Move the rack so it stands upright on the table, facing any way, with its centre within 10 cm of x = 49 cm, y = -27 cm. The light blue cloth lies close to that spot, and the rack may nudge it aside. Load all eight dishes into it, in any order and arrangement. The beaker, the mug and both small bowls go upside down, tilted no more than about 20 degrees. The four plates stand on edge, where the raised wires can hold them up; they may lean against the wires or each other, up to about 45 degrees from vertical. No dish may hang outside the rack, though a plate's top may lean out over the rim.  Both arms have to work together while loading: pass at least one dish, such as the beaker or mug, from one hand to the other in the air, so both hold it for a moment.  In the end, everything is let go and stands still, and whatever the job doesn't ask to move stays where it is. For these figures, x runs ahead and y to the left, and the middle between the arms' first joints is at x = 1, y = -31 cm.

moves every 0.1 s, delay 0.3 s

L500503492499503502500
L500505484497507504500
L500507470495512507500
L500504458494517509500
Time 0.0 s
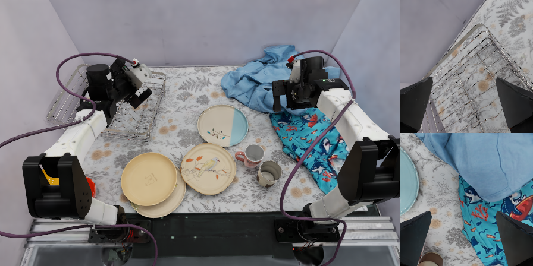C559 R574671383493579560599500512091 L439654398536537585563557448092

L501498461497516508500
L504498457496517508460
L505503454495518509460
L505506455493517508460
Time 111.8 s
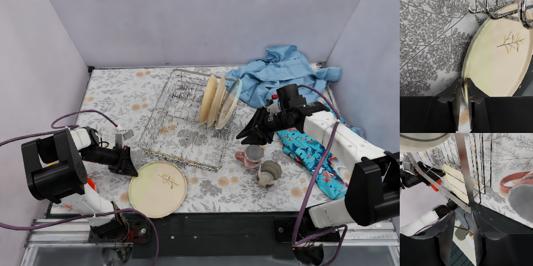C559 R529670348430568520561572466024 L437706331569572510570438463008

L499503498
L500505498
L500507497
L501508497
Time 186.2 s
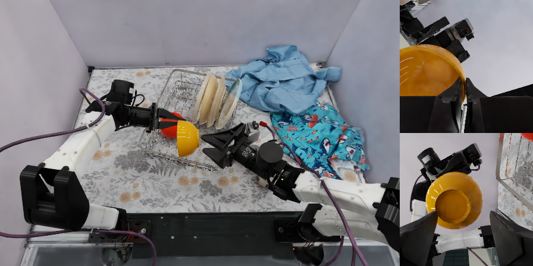C559 R499650335423503564502600498074 L486643346593536507512452587005

hold
R500502500
R500502500
R500502500
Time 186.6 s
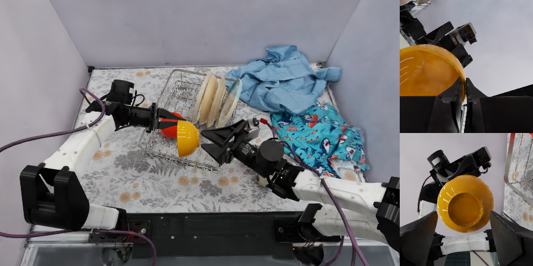C559 R499646336424499565499600500074 L486643346593536507512452587005

R499502500
R500502500
R500502500
R500503500
R500503500
R500503499
R496502499
R493502499
R491501499
R490501500
R491500500
R493498501
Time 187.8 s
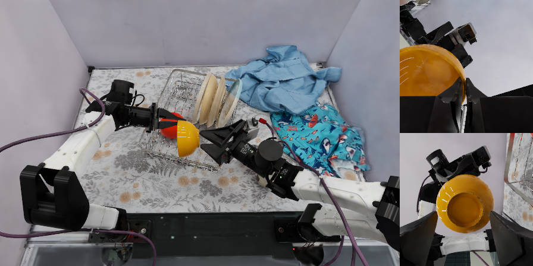C559 R497647336423501564500600499074 L486643346593536507512452587005

R496497501
R498495501
R499496500
R499496500
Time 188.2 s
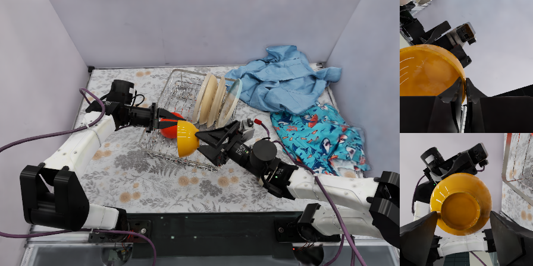C559 R495648336423502564502600499074 L486643347593537508512452587005

R499496500501500502463
R499496499501500502463
R499498499501500501472
R498499497501499501483 L503500495
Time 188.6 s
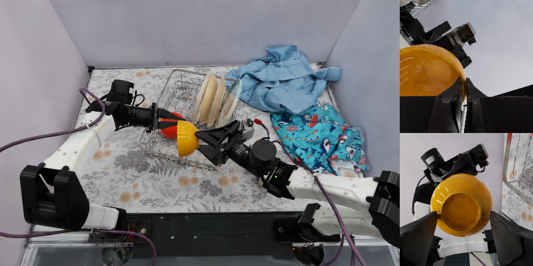C559 R495647336424501565501600499066 L486643347593537508512451587005

R498499497501499501483 L503500495
R498499497501499501483 L503500495
R498499497 L503500495
R498499497 L503500495
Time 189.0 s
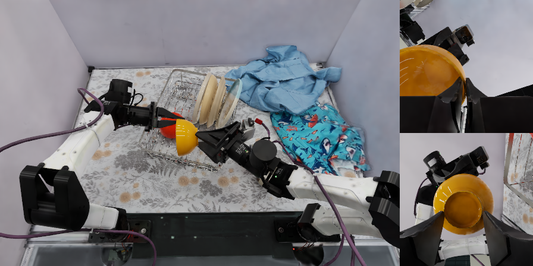C559 R496647337425501566501600499055 L485643348592537510511451586005

R498499497 L503500495
R498499497 L503500495
R498499497 L503500495
R498499497 L503500495
R498499497 L503500495
R498499497 L503500495
R498499497 L503500495
R498499497 L503500495
R498499497 L503500495
R498499497 L503500495
R498499497 L503500495
R498498497 L503500495498502500522
R498497497 L503501495498502500522
R499497497 L503501495498502500520
R501494499 L498501499
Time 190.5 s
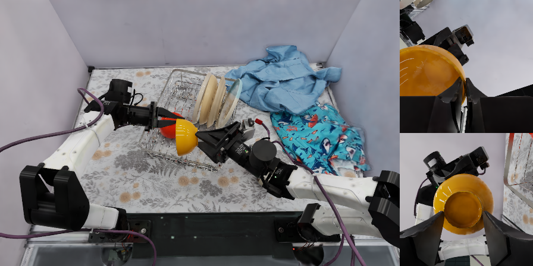C559 R496647337425501566501600499055 L485643348592537510511450586006

R502492500 L483501504
R502492500 L470501506
R502492501 L458499509501497502500
R502493500 L453499507501497504500
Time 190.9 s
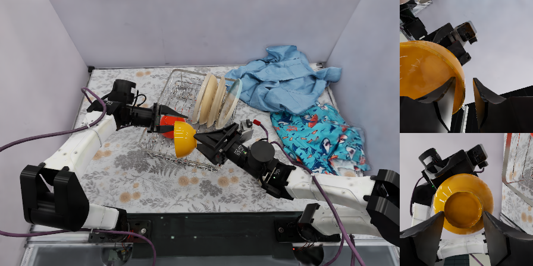C559 R495648336424502565502600499055 L487643345593537506514452587026

R502493500 L462499500501498505500
R502494502501500499490 L472492507502496509540
R503495503502500496490 L481487515502493513540
R502496504501500494490 L486488520502492514540
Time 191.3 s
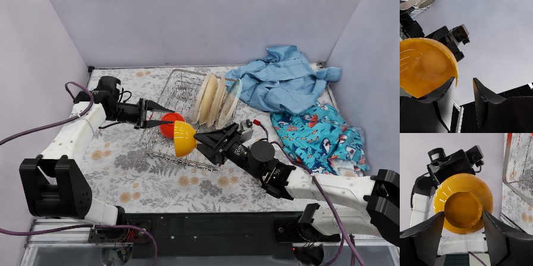C559 R494648336424502565502600499055 L475642351592539511509453588026

R502501507501500489490 L487489528501489517516
R503507511500501483490 L486493533498486519512
R504511511499501482490 L486495534497485518500
R505514512498501477490 L489501523497488514500
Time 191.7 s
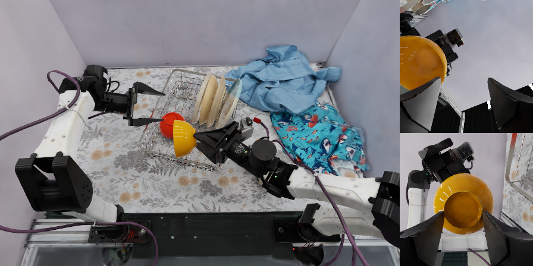C559 R494645336423501564503600502055 L470634356587545518509448585077

R506518512498501474490 L491509511496491510500
R507521514498501470490 L493513505495494507500
R508523514498501468490 L494511503496496506500
R509528514497502466490 L495510502497497505500
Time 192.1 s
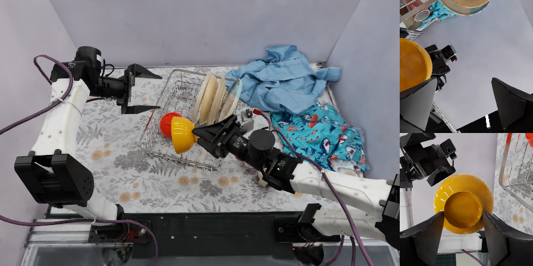C559 R494644338424510564516599503055 L467630363580553527507448585080

R510533515496502464490 L496509503498497505500
R511537515496502463490 L496507503499498504500
R514537516496503463490 L497504502
R516535516497504464490 L499502501
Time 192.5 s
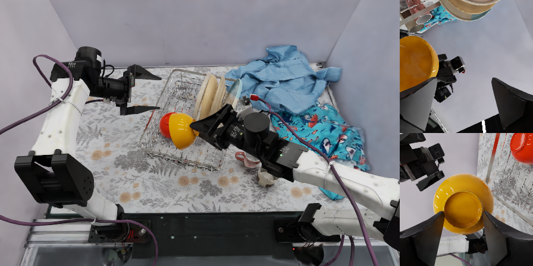C559 R494642342428527564540591507055 L467632364578557527506451587080

R518533515498505464490
R519532514498505464490
R519532512498504463490
R519531511498504463490
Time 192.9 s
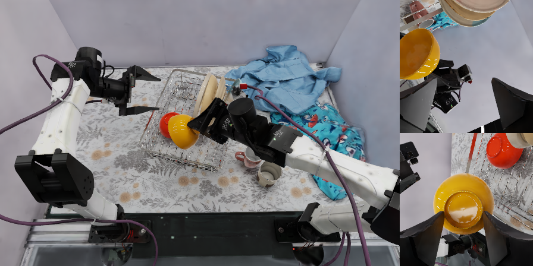C559 R494645346437544564561579507055 L466633364576559527506452588080

R519532508498503463490
R519532506498503463490
R521531505499504463490
R521527503499504471490
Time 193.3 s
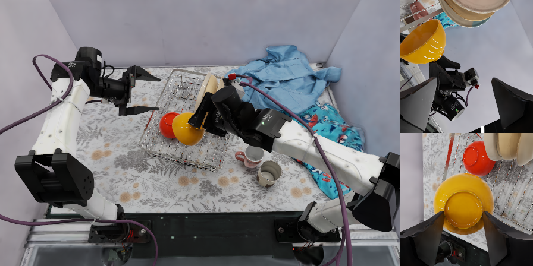C559 R495648351452558566580559506054 L466633364576559527506452588080

R522525502499504472490
R523523502499504472490
R520519504500504474490
R519520503500503472490
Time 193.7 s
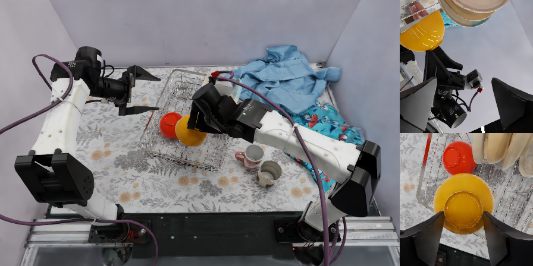C559 R496653353469568566593536506054 L466633364576559528506452587080

R522522502499503470490
R522520502499504472490
R522517501499504477490
R524515498499503482490
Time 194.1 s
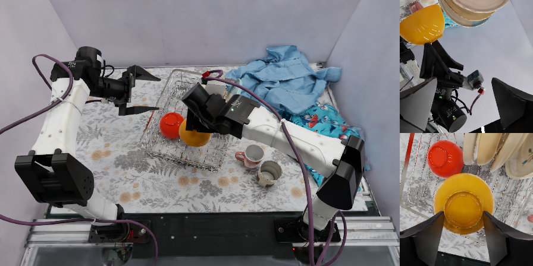C559 R496655354479571567597522507054 L466633364576559528506452587080

R523511498500503486490
R519508499500503489490
R518508499500503490490
R517508499500503490490
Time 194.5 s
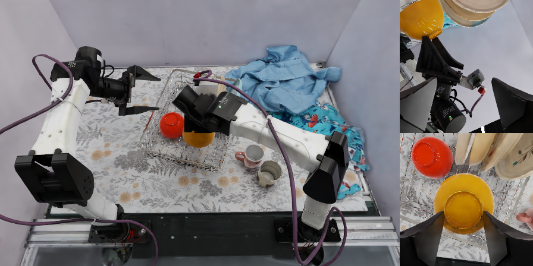C559 R497657355489574566599509506054 L466633364576559528506452587080

R515507498500503491490
R511507498500502493490
R507506499500501495490
R503505499
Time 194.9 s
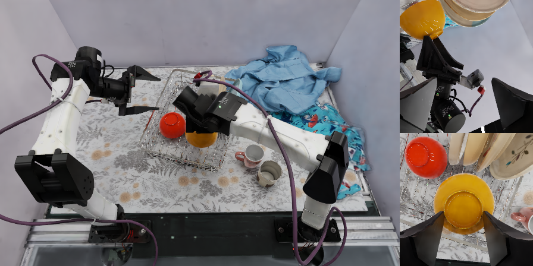C559 R499658355492574567600506505054 L466633364576559528506452587080

R501504500
R500503499
R499503499
R499502499
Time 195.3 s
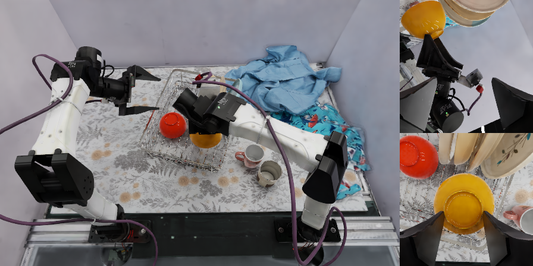C559 R501658355497574567600501504054 L466633364576559528506452587080

R499502499
R500502500
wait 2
R500509499
R500516498
R499521498
R496519499501499503490
R493516501503499506490
R492515502504499507490
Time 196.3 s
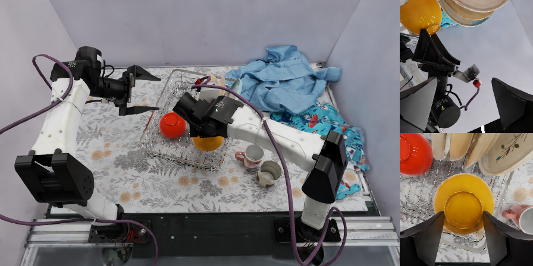C559 R503664354500575566600497504054 L466633364576559527506452587080

R492514504504499507490
R491510506504500508490
R490507510505500509490
R492506512504500508490
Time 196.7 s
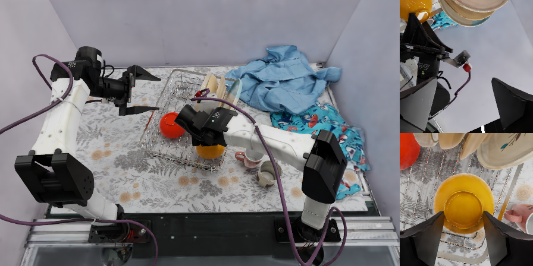C559 R504675352502577564600493504054 L466633364576559527506452587080

R493504512504500507490
R494507511502500506490
R496510510500500506490
R498508511499500505490
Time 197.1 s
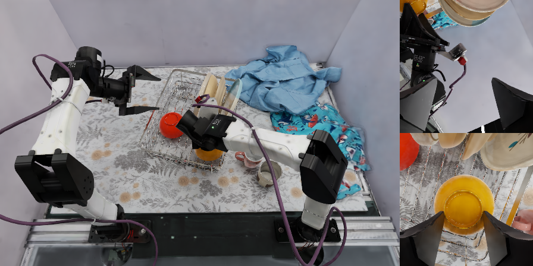C559 R503680354500574567600495505054 L466633364576559527506452587080

R497505511499500505490
R496504511500500504490
R496505510500499504490
R497507510499499503490
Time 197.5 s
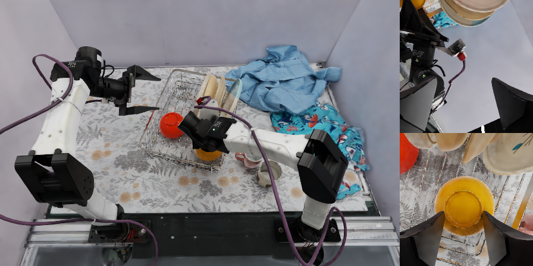C559 R503683356499574567600497505053 L466633364576559527506452587080

R499506509499499503490
R499506507498500503490
R499505504498499502490
R499505503498499502490
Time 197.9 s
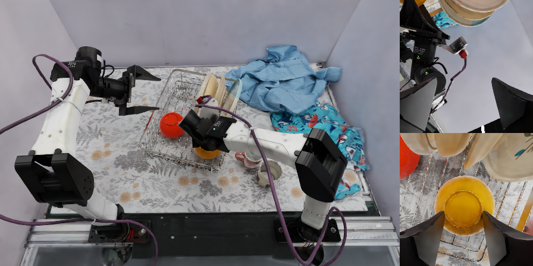C559 R503683357498573568600498505053 L466633364576559527506452587080

R499505503498499502490
R499504502498499502490
R499504502
R499503501
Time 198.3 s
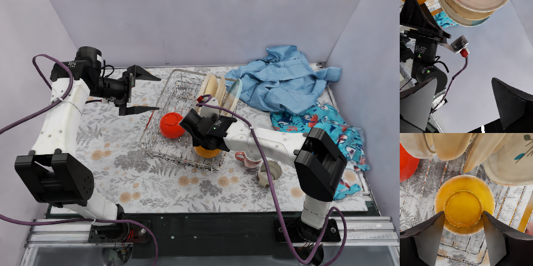C559 R503684358497573569600499505053 L466633364576559527506452587080

R499503500
R500502499
hold
hold
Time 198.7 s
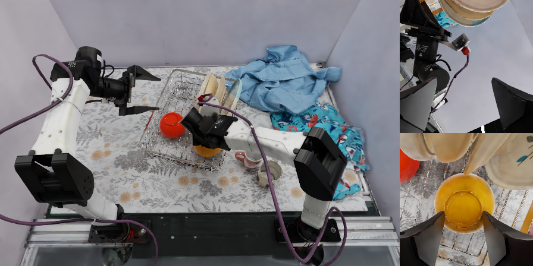C559 R502684359496574568600500505053 L466633364576559527506452587080

R501502499499500500516
R501502499499500500516
R501502498499500500514
hold
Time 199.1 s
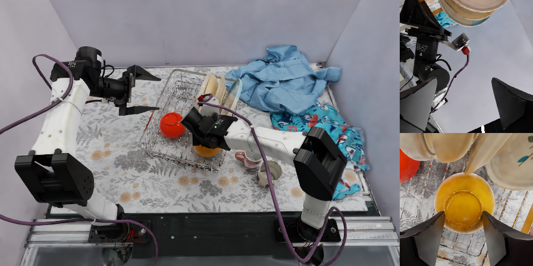C559 R502684359496574568600501506053 L466633364576559527506452587080

R500483501
R500470501
R506452496497497499500
R511435493494494499500
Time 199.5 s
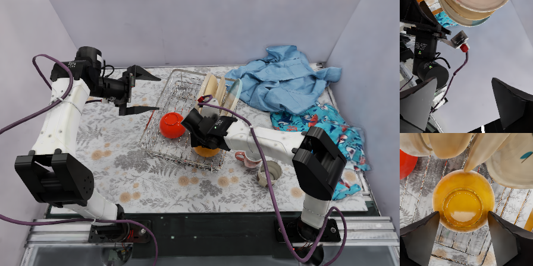C559 R503686358496575566600500506068 L466633364576559527506452587080

R526441487491491498466
R540452481489490498466
R550465476488489497476
R537477479490490497500
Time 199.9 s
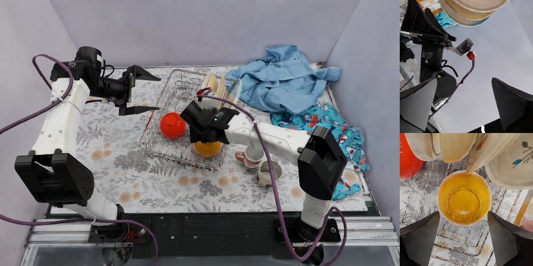C559 R503675359494578562600500509059 L466633364576559527506452587080

R537491480490490496500
R538500480490490496500
R546504481490490496500
R538497485493492498500
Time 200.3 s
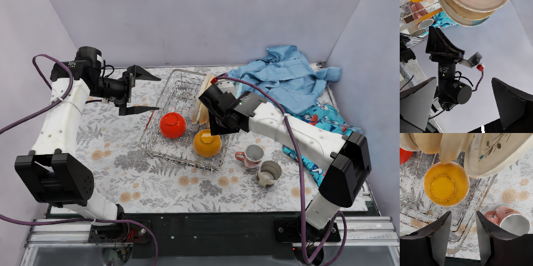C559 R515667356491583555599500516034 L466633364576559527506452587080

R535494487495491500500
R534498487494490500500
R539504487493490499500
R533502490495492499500
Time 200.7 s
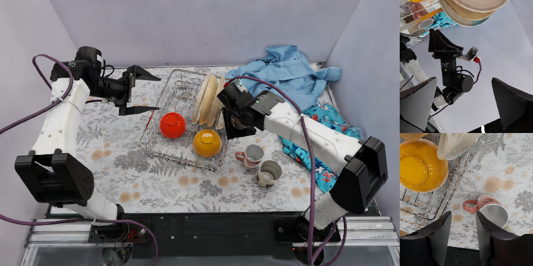C559 R528669352492588546598498522034 L466633364576559527506452587080

R527500490495492500500
R521499489496492500500
R520500490496492500500
R519500490497493500500
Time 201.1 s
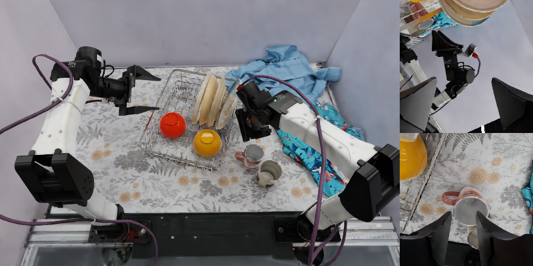C559 R539673351491591539596498527034 L466633364576559527506452587080

R515498491497494500500
R512497491498495500500
R510496492498496501500
R510496492499496501500
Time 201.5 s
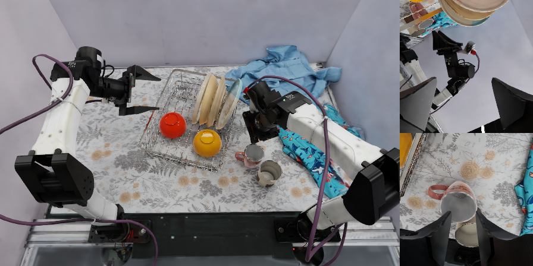C559 R545675350490593535595499530034 L466633364576559527506452587080

R510496492499496501500
R510496492499497500500
R507495493499497500500
R504494494
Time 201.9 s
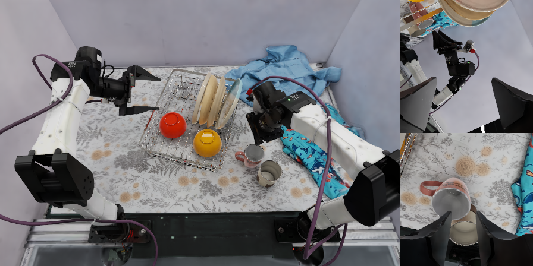C559 R548676349489594533594499533034 L466633364576559527506452587080

R502494494
R501494494
R501494494
R501494494
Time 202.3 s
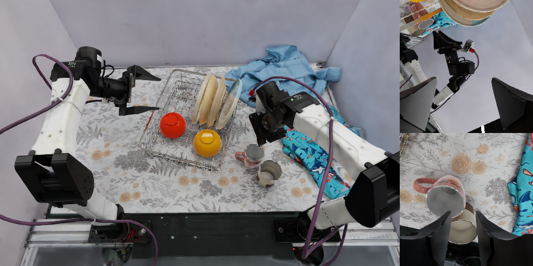C559 R550676349489594532594499534034 L466633364576559527506452587080

R501494495
R501495497
R500498498
hold
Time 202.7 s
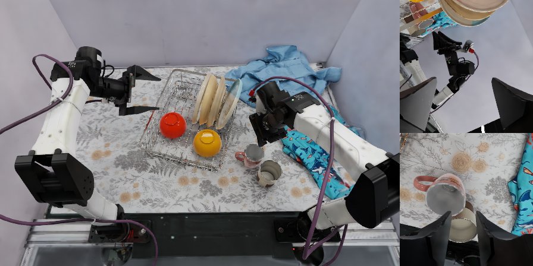C559 R550675348489594532594499535034 L466633364576559527506452587080

hold
hold
R500511501
R501522502
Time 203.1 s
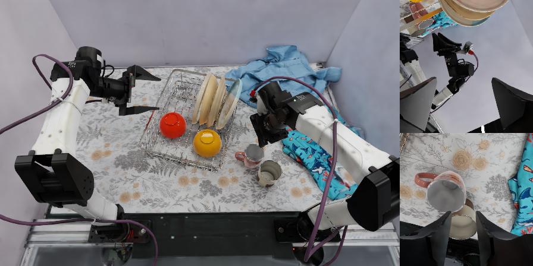C559 R550674347488594532594500535034 L466633364576559527506452587080

R501532502
R499532505
R497523510504500502500
R495519512505500502500
R495517512505500502500
R496517510504500502500
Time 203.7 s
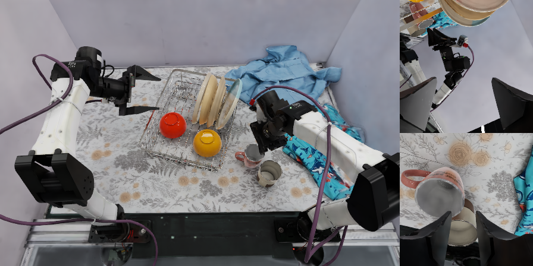C559 R552684344490595528594499535034 L466633364576559527506452587080

R496516509503500501500
R496511509
R497511509
R497513507
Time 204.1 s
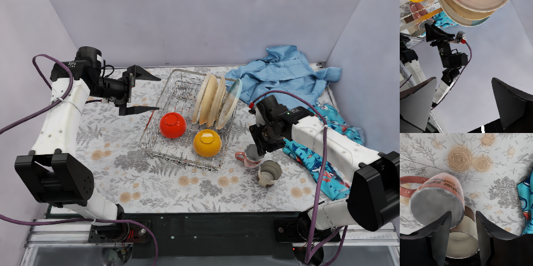C559 R551688345489595530594500535034 L466633364576559527506452587080

R498516505
R498516505
R497512506
R497509506
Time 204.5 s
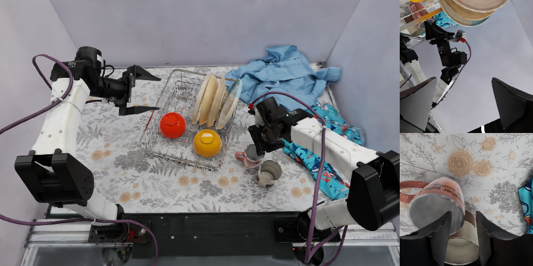C559 R551690346488594531594500535034 L466633364576559527506452587080

R497507506
R498507505
R498507504500500500466
R498507503500500500466
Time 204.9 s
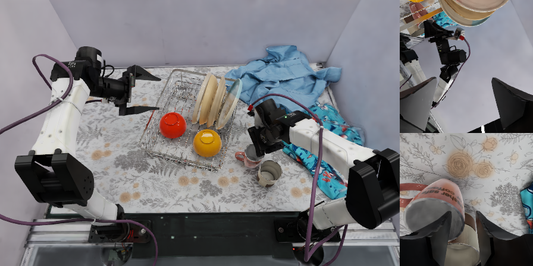C559 R551692346488594532594500535034 L466633364576559527506452587080

R499506503500500500478
R500505502500500500495
R500505502500500500495
R500505502500500500495
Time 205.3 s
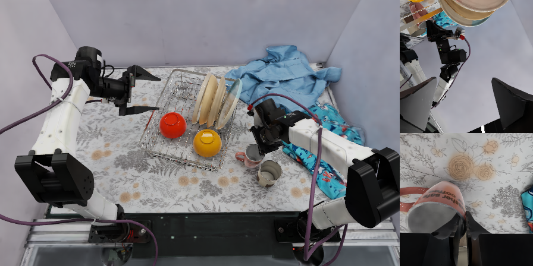C559 R550692347488594532594500535006 L466633364576559527506452587080

R500505502
R500505502
R500505502
R500505502
R500505501
R500505502
R500505501
R500505502
R500505502
R500505501
R500505501
R500505501
R500505502
R500496509 L500500512500495500500
R500486516 L501500524501490500500
R502473518503500505495 L501500524501490500500
R505461517508500510495 L499502519501493501500
R508447509512500516495 L497505512500495501500
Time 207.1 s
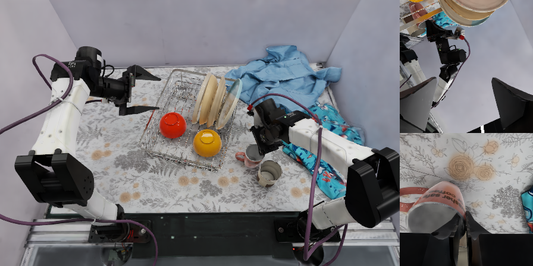C559 R550692348487594531593501536006 L466632366576558529503452588080

R506434505515499521495 L497507508499497502500
R502437501514498520495 L497507506500497502500
R497438500513497521495 L497507505500497502500
R493440500512495523495 L497506504
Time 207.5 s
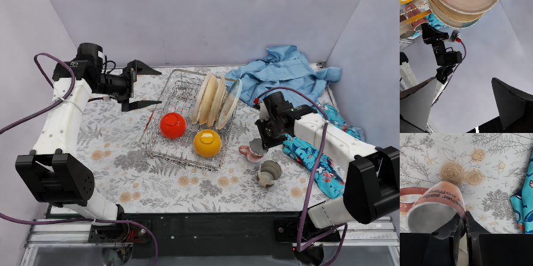C559 R555685352481591537594506532006 L467631369575557533499451587080

R490447501510495520495 L498506502
R485439507513495523495 L499503500
R478433511515494525495
R478440510513494522495
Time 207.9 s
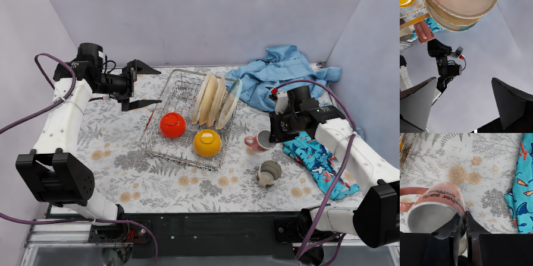C559 R557676352469585543593518532006 L466632370574558534498451587080

R474437514514494524495 L500499498
R468434517515493527495 L500498498
R470437516514494525495 L500498498
R465436520515494526495 L500497498
